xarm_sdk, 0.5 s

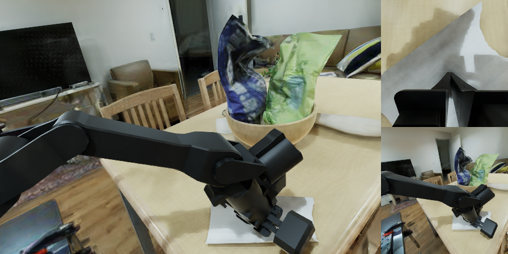R 530 -187 16, 45 2 -89, 0 -100 -2, 0. Camera 253 -375 409, 52 74 -42, 76 -63 -16
arm.set_servo_cartesian([530.1, -187.1, 16.0, -178.5, -27.0, -0.8])
arm.set_gripper_position(0)

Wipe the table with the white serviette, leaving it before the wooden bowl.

arm.set_servo_cartesian([529.9, -173.2, 12.2, -180.1, -26.1, 0.0])
